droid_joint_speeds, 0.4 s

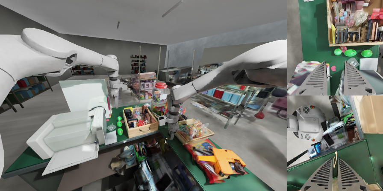R joints 71 -24 -142 -104 62 -43 38, 495 -188 17, 1 -11 -99, 100 5 0, 12. L joints -71 26 135 -65 -50 44 -66, 663 274 185, 13 5 -99, -92 -37 -14, 57. Base. Camera 52 24 566, 91 2 -41, 4 -100 4

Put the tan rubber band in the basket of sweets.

[0.00, 0.00, 0.00, -0.01, 0.00, 0.00, -0.01, 1.00, 0.00, 0.00, 0.00, 0.00, 0.00, 0.00, 0.00, 0.52, 0.000, 0.000, 0.000]
